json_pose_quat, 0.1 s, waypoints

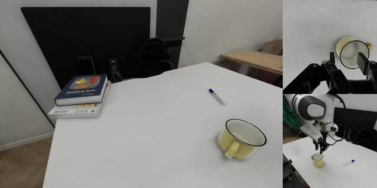R 320 16 210, -5 14 -99, -1 99 14, 44. Camera 298 447 377, 75 -33 -58, -42 -91 -2
{"arm": {"position": [0.320, 0.016, 0.210], "rotation": [0.023, 0.006, -0.997, -0.070], "gripper": 0.044}}

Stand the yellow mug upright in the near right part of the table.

{"arm": {"position": [0.356, 0.028, 0.134], "rotation": [0.002, -0.005, -0.995, -0.103], "gripper": 0.045}}
